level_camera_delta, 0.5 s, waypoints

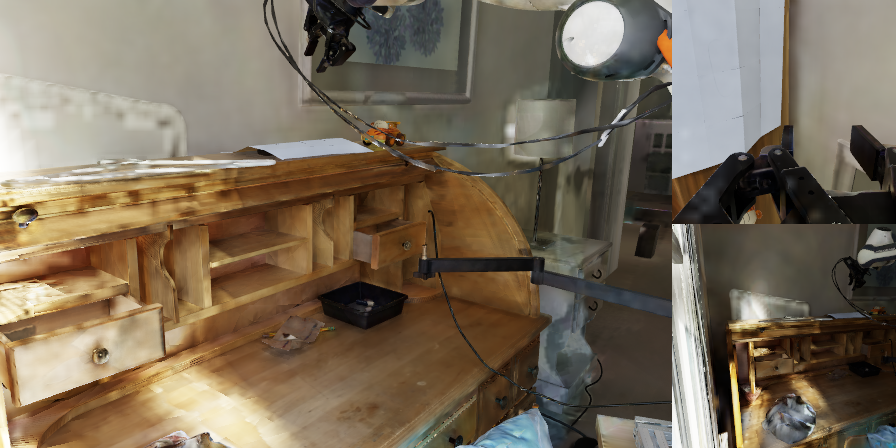R -43 -87 1172, -41 69 59, -54 -71 46, 42. Camera 531, 0 22 98, 100 0 0

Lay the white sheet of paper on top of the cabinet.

done
